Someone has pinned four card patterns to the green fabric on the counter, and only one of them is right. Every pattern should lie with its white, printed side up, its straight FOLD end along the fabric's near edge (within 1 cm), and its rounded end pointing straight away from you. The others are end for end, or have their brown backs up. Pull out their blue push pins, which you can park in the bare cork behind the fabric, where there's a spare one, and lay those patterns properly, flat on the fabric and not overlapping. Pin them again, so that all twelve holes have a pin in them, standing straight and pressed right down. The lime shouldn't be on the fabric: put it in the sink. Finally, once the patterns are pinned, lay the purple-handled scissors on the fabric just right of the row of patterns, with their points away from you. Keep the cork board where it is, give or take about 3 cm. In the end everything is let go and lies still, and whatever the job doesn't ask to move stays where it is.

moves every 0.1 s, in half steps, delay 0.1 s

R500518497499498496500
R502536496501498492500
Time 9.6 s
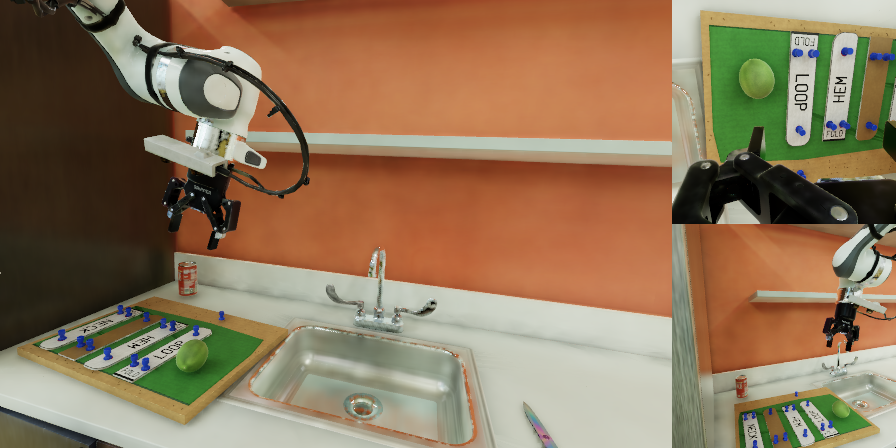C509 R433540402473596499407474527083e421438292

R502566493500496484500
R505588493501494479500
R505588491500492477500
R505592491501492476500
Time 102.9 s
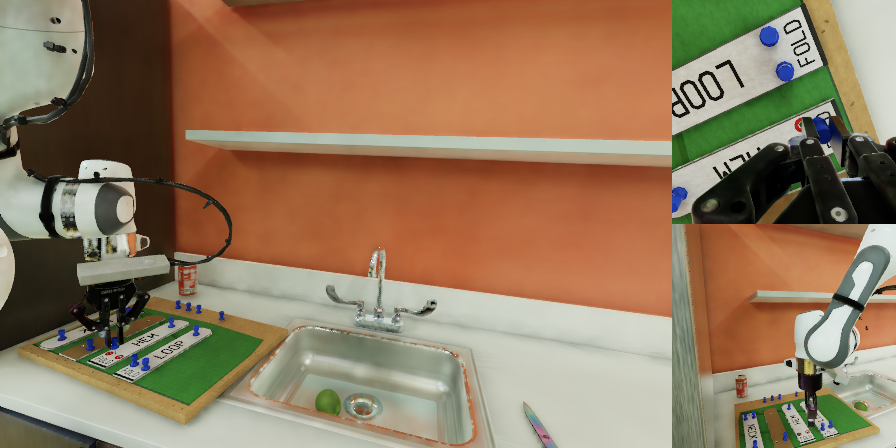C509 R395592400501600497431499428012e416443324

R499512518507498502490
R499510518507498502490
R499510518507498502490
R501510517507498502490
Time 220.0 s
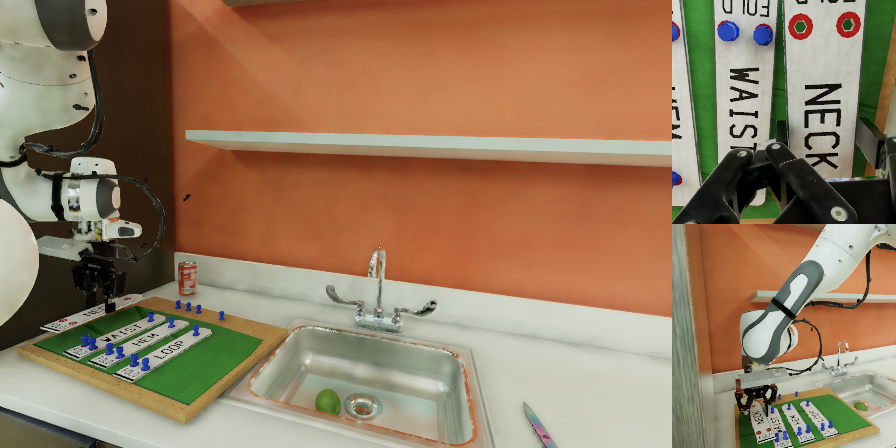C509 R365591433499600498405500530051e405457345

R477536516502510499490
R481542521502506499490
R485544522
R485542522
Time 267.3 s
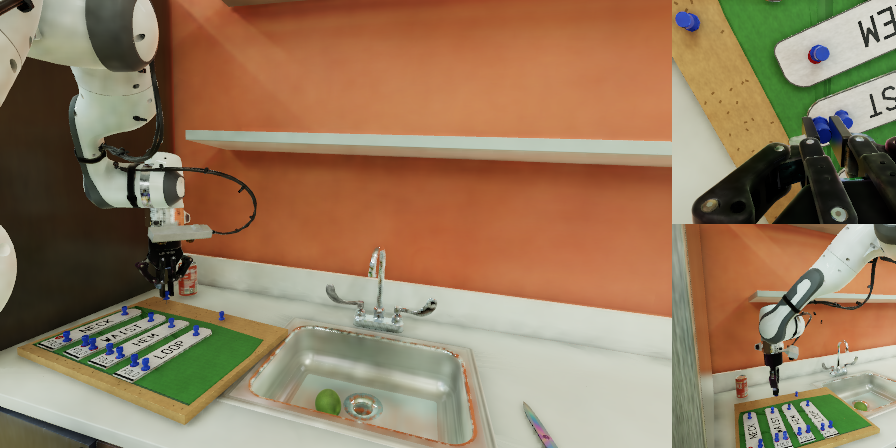C509 R395586447503600495433498426012e418460351

R419496462512504506490
R416496462512504506490
R416496462511504507490
R414494463511504507490
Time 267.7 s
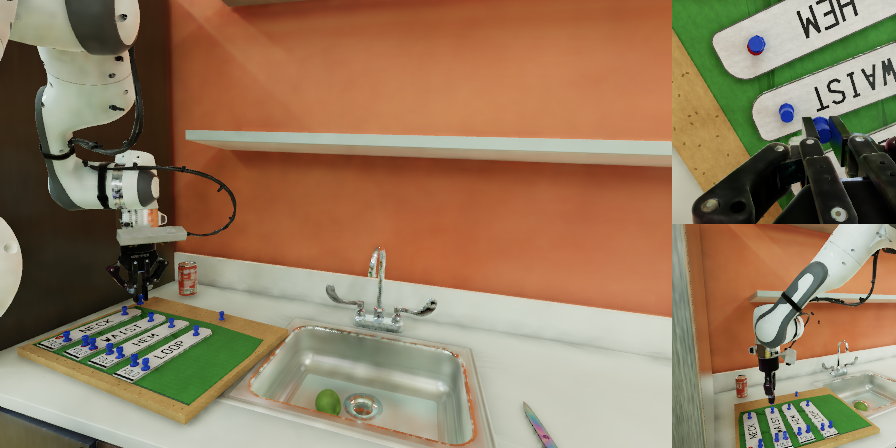C509 R384586439503600495433498426012e414456346

R414494463511504507490
R413494465511504507490
R413494465511504507490
R411494466511504507490
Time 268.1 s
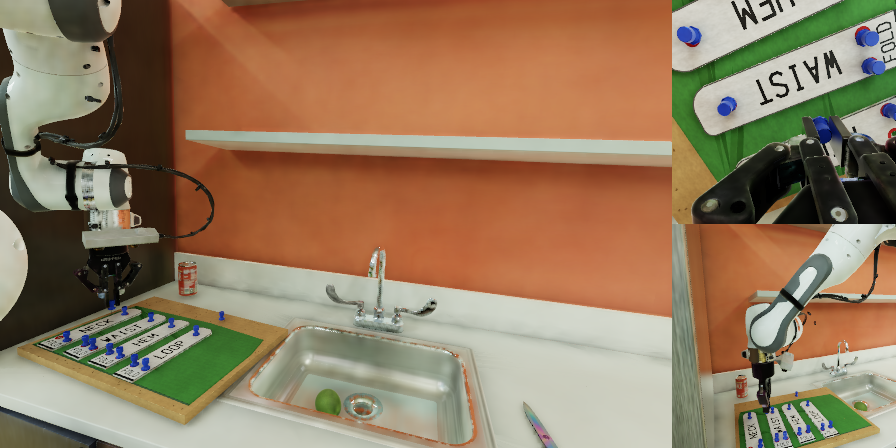C509 R371586429503600495433498426012e410454342

R410494464511504507490
R411494466512504508490
R418498471512504508490
R427502479511504507490
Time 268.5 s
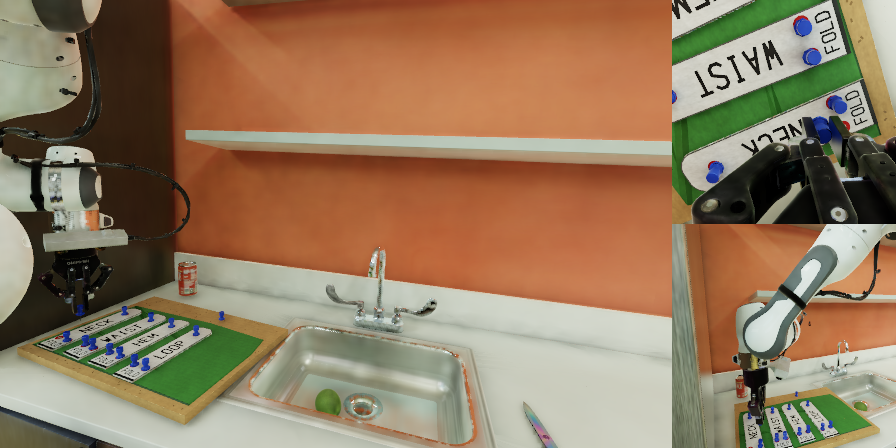C509 R359586420503600496433499426012e407452339

R440504489511504507490
R457514504511504507490
R471520515511502507490
R480526523511502507490
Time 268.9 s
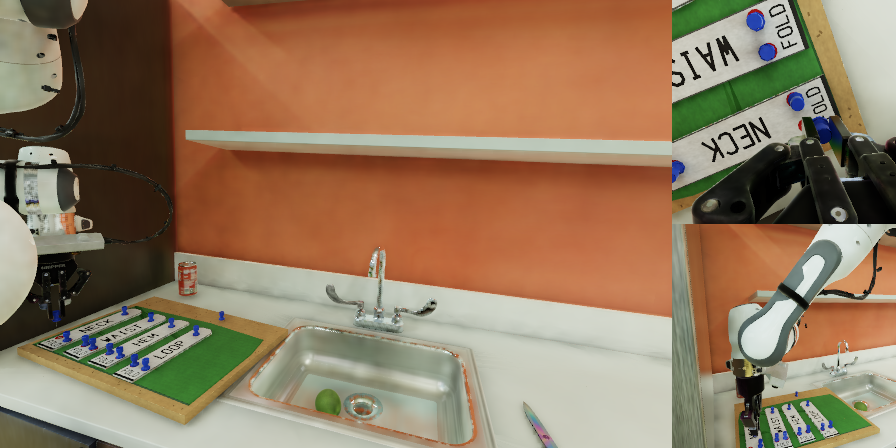C509 R354587415503600496432499426012e405452338

R483524527511502507490
R484526531511502507490
R483526534511502507490
R485528535511502507490
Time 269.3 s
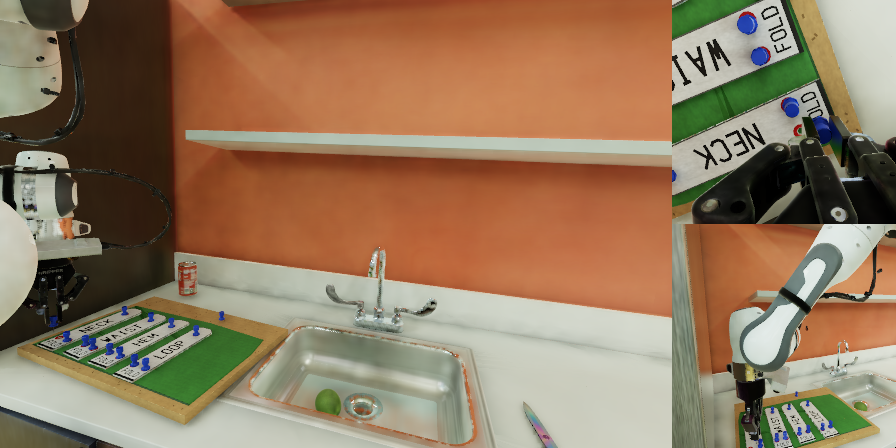C509 R354590414502600496432498427012e405452339

R485524535511500504490
R485524535511500504490
R483522534511500504490
R482518535512502506490
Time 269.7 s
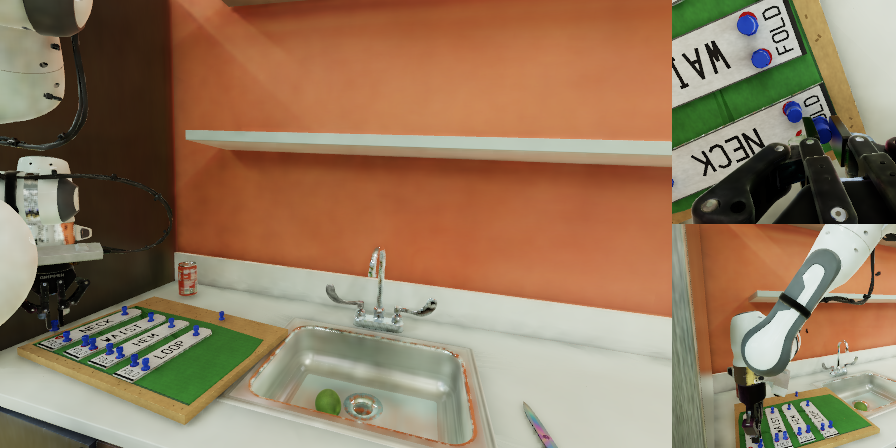C509 R354592414502600496432498427012e405453340

R482514535511502507490
R482512535511500507490
R482510535509500505490
R481508533509500505490
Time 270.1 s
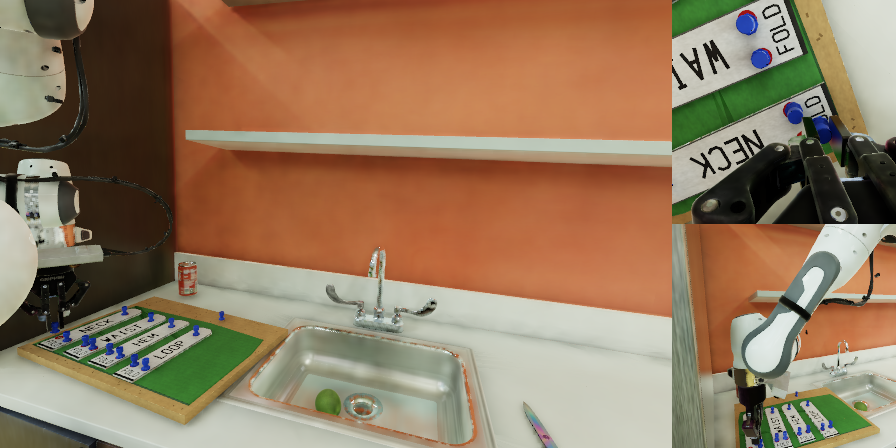C509 R354593414502600496432499427012e404454341

R482508535509500505490
R484508531509500505490
R489506524507502502490
R492504516
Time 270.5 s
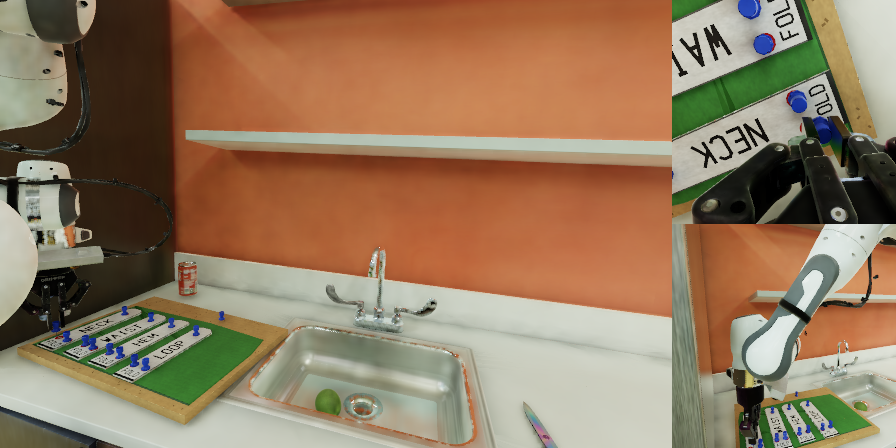C509 R352594417500600499432500427012e404454342

R496500508
R498498504
hold
hold
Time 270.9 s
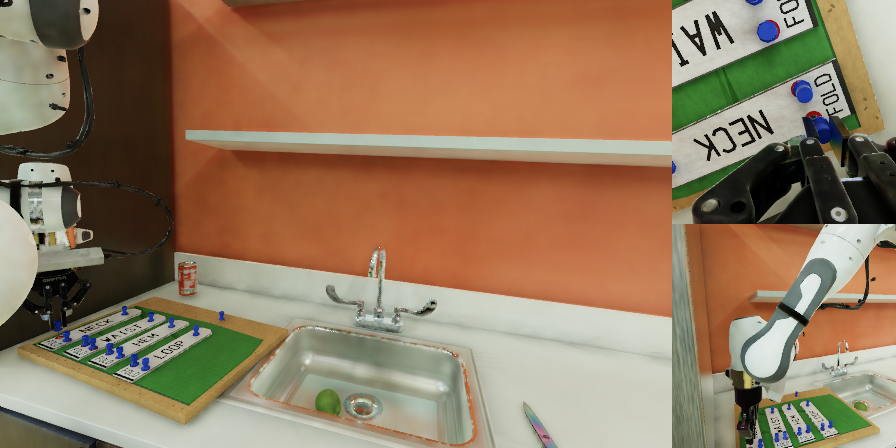C509 R351594419500600501431500427012e404455343

R502498496
R502498496
R502498496
R502498496
R502498496
R503498498
R503498498
R501500502
R497500505
R497500505
R497502505
R498502504
R498504504
R498504504
R498504504
R497506502
R497506502
R497506502
R495506504
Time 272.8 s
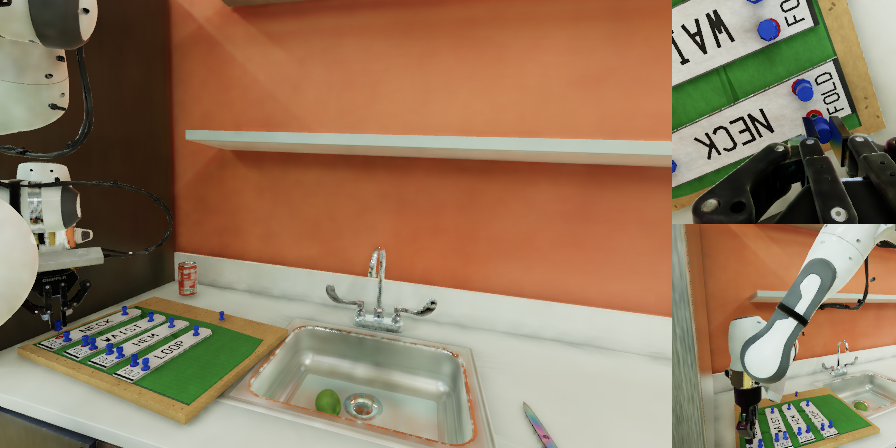C509 R351594419500600501431501427012e404456343

R498506504
R498504504
R500504503
hold
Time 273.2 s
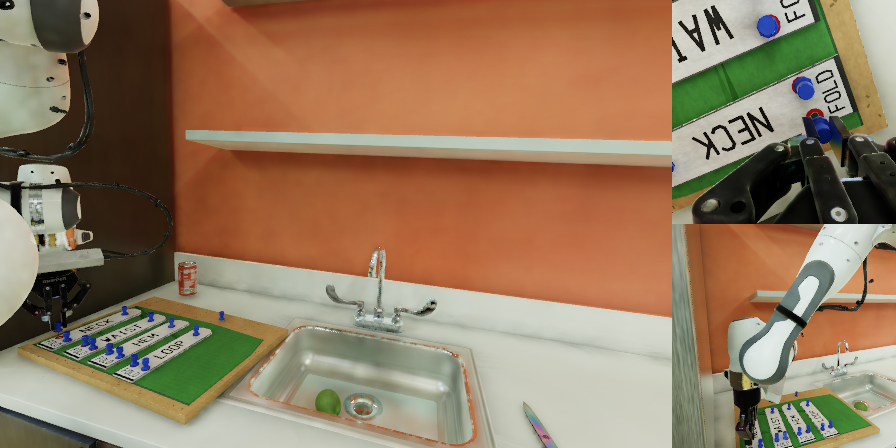C509 R351595420500600501431501427012e403456344

R502502499
hold
hold
R500500497
R500500497
R500502497
hold
R502502499
R502504499
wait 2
R499504498
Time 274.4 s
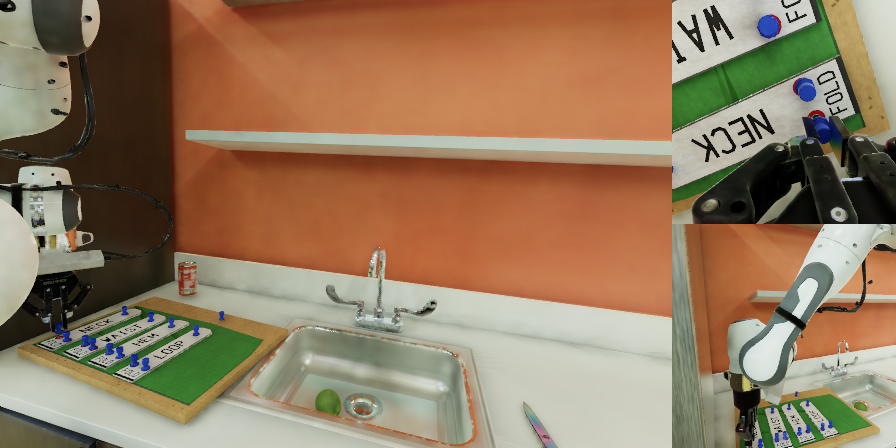C509 R351596420501600500431501427012e403457344

hold
hold
R498502501
R500502503
R501504502
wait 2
R500504500
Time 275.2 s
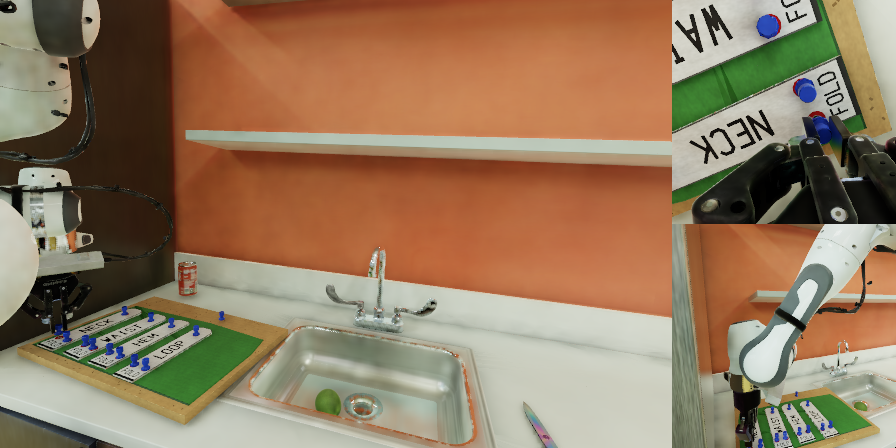C509 R351597420500600500431501427012e403457345

R500506500
R500510500
R500516500
R501520502
R501522502
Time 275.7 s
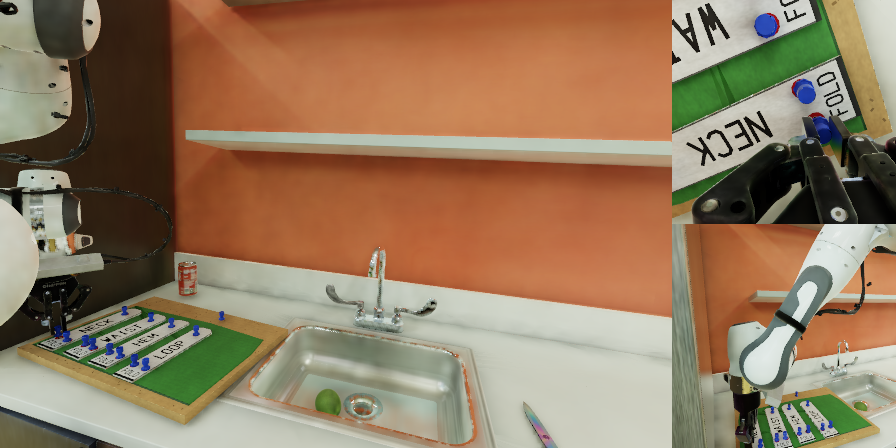C509 R351598419500600501431501427012e403458345

R501516502
R501512502
R503512500
R503512500
R503512500
R503512500
R503512500
R503512500
R503512500
R503512500
R503512500
R503512500
R503512500
R503490500
R503468500
R520430497
R538394493498504501490
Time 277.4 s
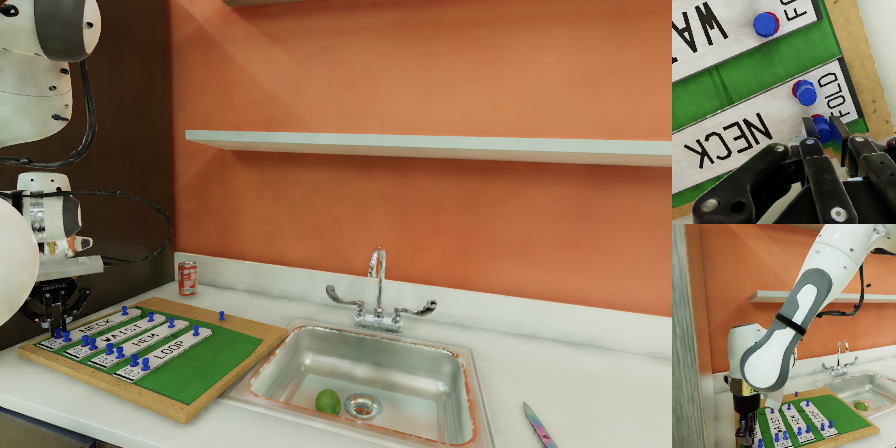C509 R351599420500600501431501427012e403457344

R567396485498508501540
R593410479498510501540
R608440459496510501540
R588468450493508501540
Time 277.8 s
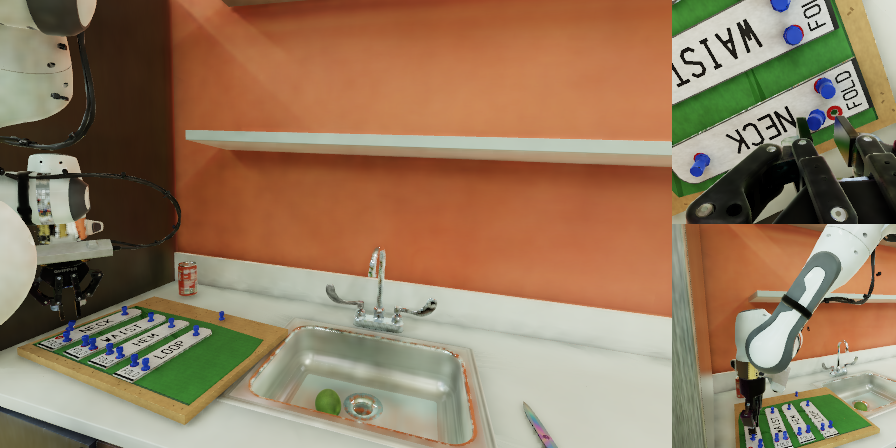C509 R358589422500600504428503431025e406452340

R583480447493508501534
R581484451494508502526
R589484454495510504518
R575482463498508504510
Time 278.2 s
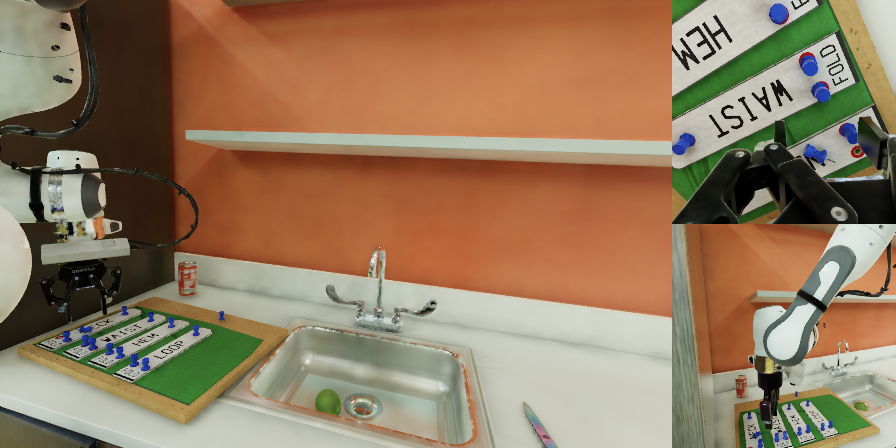C509 R371588417502600501424502435058e410449334

R579480465498508504500
R581480464500508503500
R588480460500510503500
R574482464501508504500
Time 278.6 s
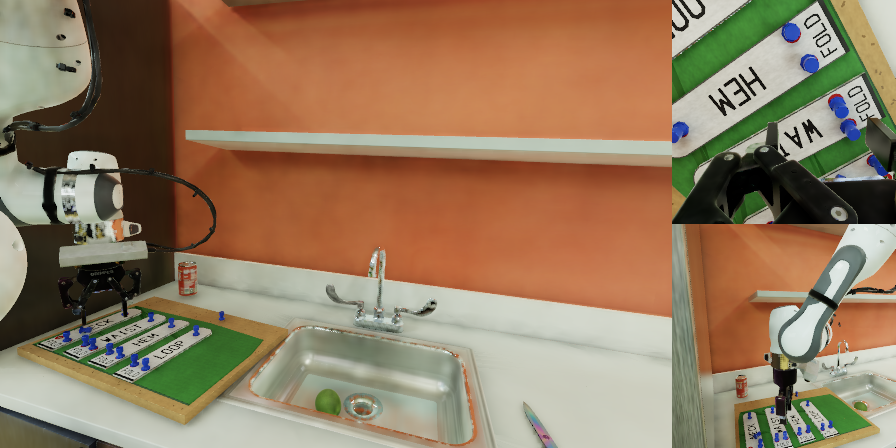C509 R385588414502600500420502440064e413446330

R577482464499508506500
R578482463499508506500
R588482463501510504500
R572482468501508504500
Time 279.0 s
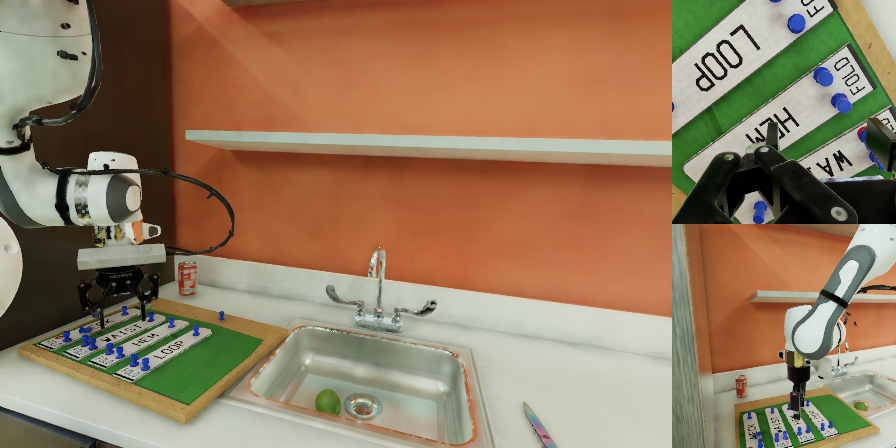C509 R397588411502600500417501444064e416444326

R573482467501508504500
R575482466501508504500
R587484464501510504500
R572484468500508503500
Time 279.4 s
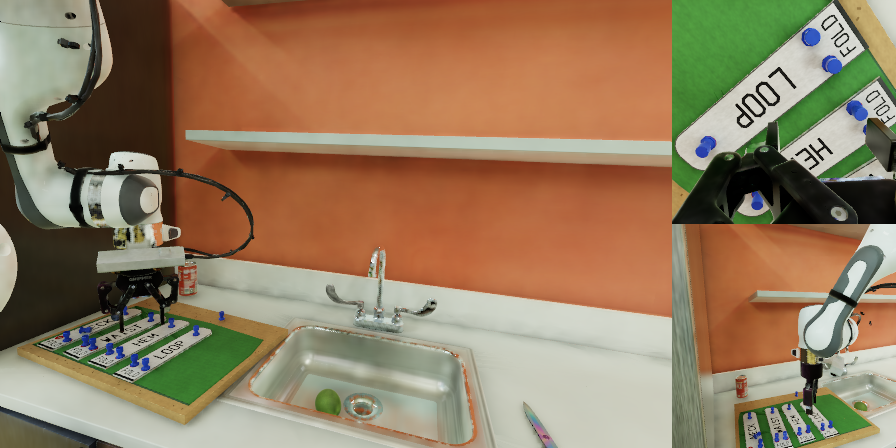C509 R407587408501600500414501449064e418443323

R575484469500508503500
R575484469501508504500
R583484467501508504500
R569484471501508504500
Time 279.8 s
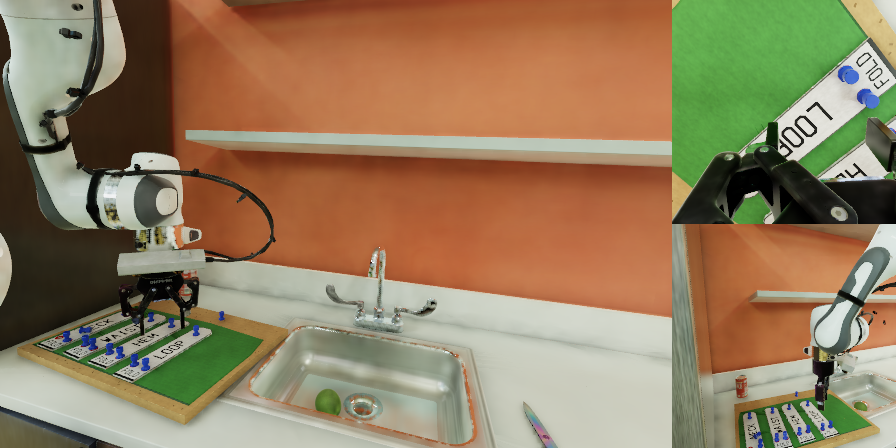C509 R419587405502600499412501453064e420442321

R572486468501508504500
R573486470501508504500
R582486468502510503500
R567486472502508503500
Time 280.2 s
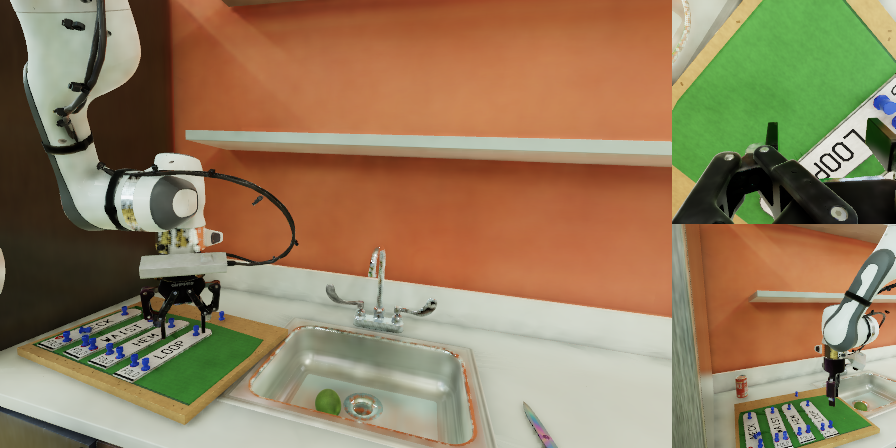C509 R433587402502600499409501459064e423441319

R569486471504508505500
R573486470502508506500
R582486468501510504500
R567486472501508504500
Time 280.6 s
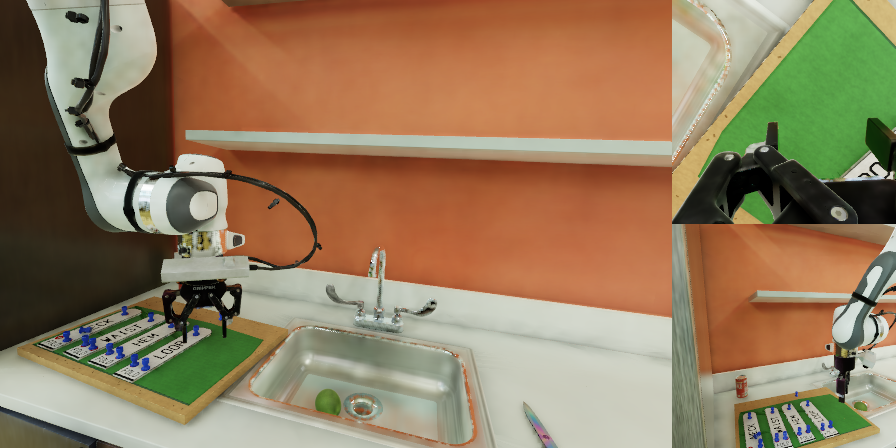C509 R443587399502600499407501464064e425441317

R567486472501508504500
R570486472501508504500
R579486470501510504500
R565486476501508504500
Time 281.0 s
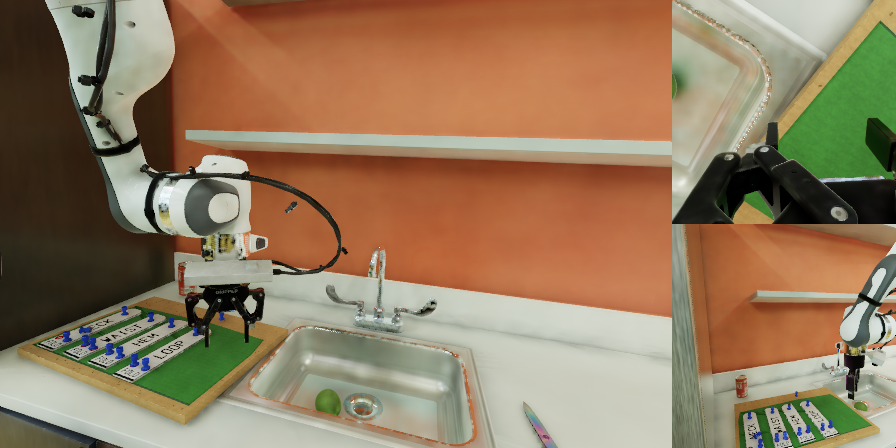C509 R455587396502600499405502469064e427441317

R569486478501508504500
R573486480501508504500
R583486479501508504500
R569488484501506504500
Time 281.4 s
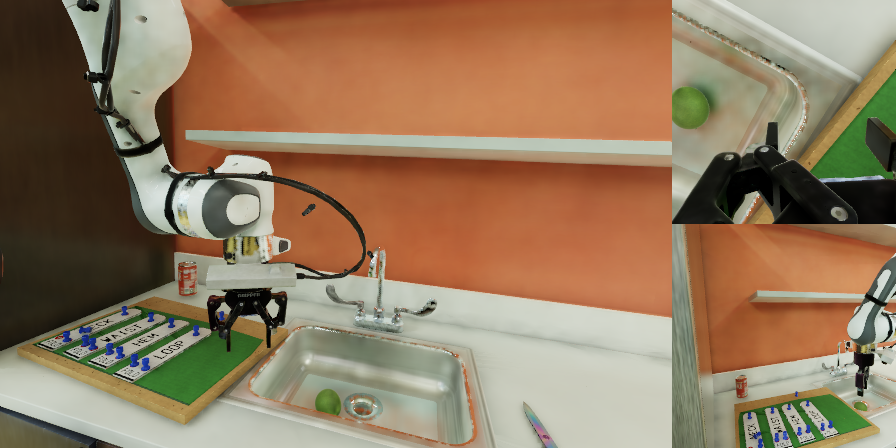C509 R468586392503600500403502475064e430441316

R570492482499508506500
R573496483499508506500
R582498481501510507500
R567498485499508508500
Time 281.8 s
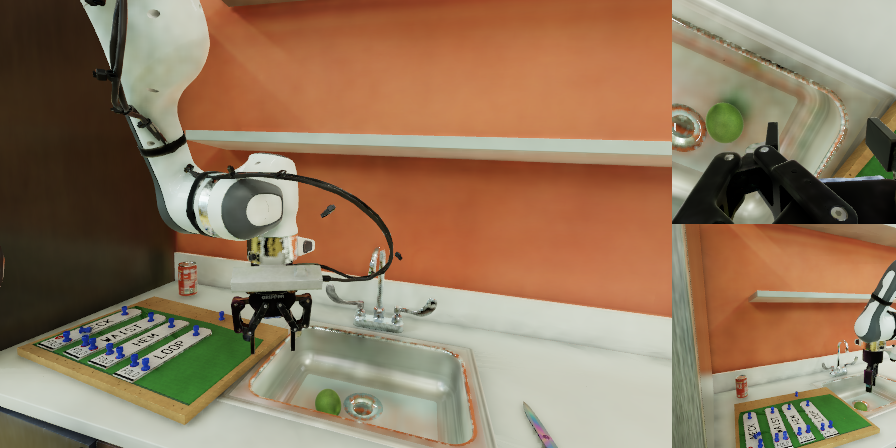C509 R480586389503600500402503480064e432441316

R570498485499508508500
R573498485498508507500
R580498482498510507500
R564498484496508508500
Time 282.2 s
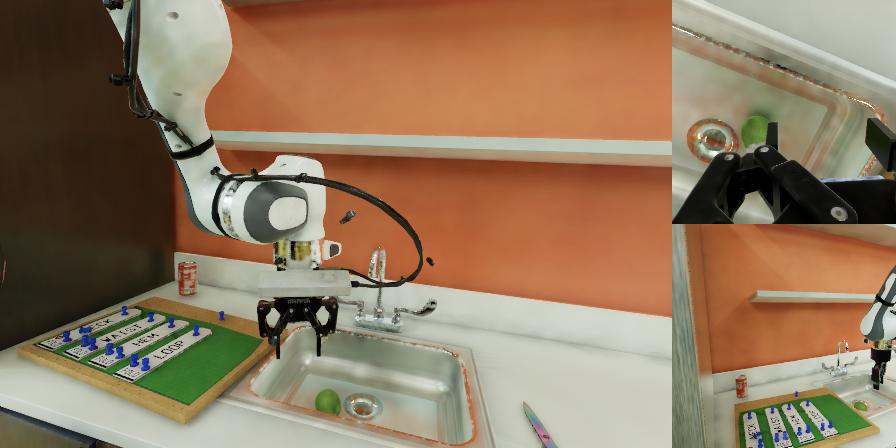C509 R492586386504600501401504486064e436443317

R567498485497508510500
R570496485497508510500
R580496482499510508500
R566496486499508508500
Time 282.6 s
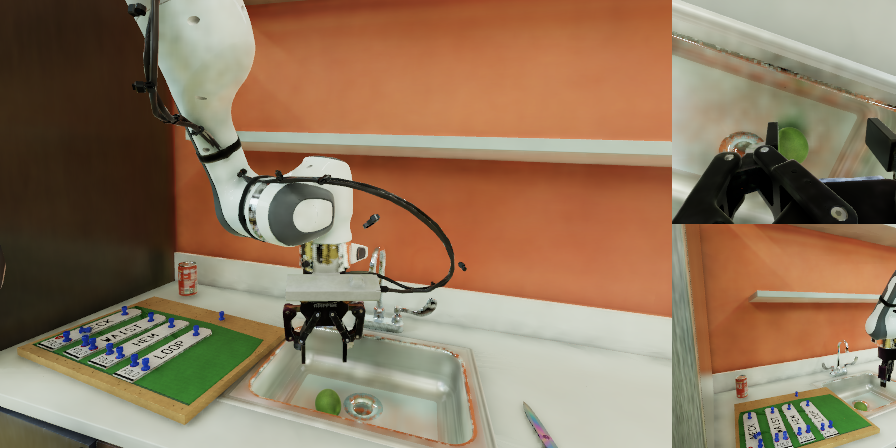C509 R504586383504600500400504492064e439444320

R567498485500508510500
R568498486499508511500
R578498486499508511500
R565498489500506510500
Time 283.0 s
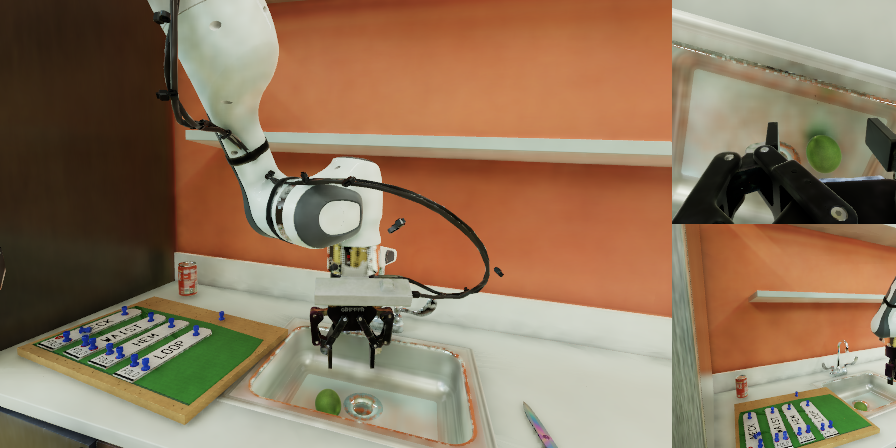C509 R515586379504600499400504498064e443446322

R568500489500508510500
R571500489500508510500
R580498488500510510500
R563498493502508512500
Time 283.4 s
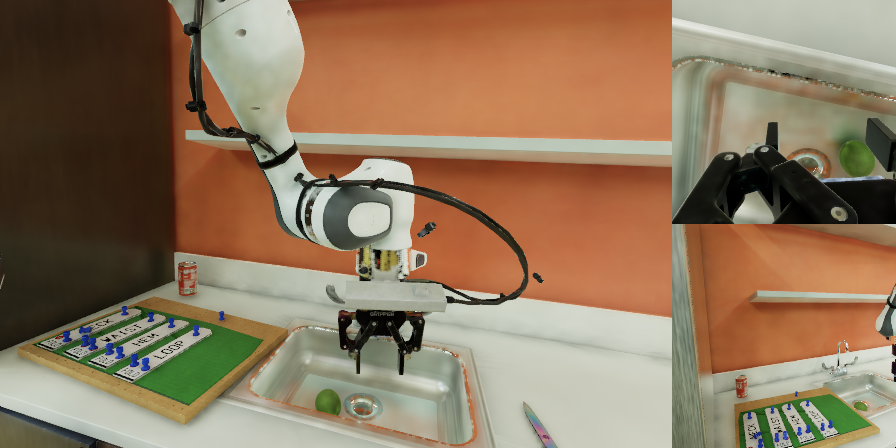C509 R525586377505600499400505502064e447448324

R568500492502508512500
R571500492502508512500
R579500490503508510500
R565500494503506510500
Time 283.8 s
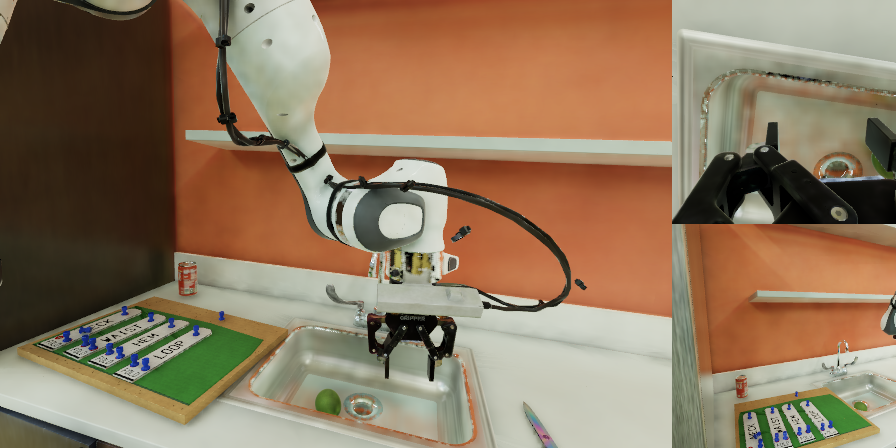C509 R539585373505600498400505509064e453452326

R567500495503508510500
R570500495504508512500
R580500495504510512500
R566500496504506512500
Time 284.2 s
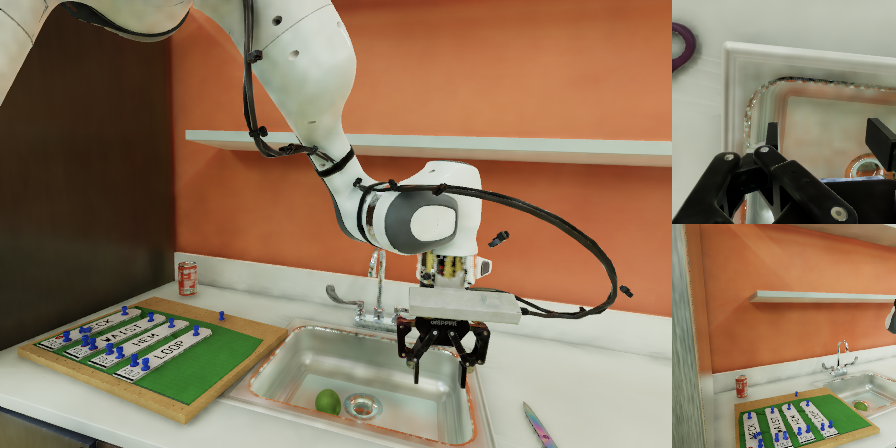C509 R550585370504600498401505514064e458456328

R570502495504508512500
R572502497506508511500
R582502496506508511500
R567502500506506511500
